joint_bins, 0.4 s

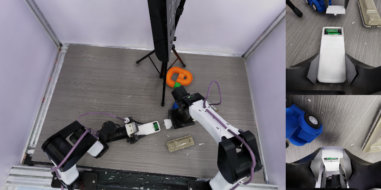R joints 25 108 74 -58 0 98, 290 -129 40, -3 0 -100, -96 -29 3, 46. L joints -36 111 19 76 33 9, 247 17 25, 34 -91 -23, -94 -35 1, 55. Camera 61 6 892, 40 2 -92, 7 -100 1

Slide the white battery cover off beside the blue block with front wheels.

92 132 132 127 128 88 0 128 126 127 126 128 128 233
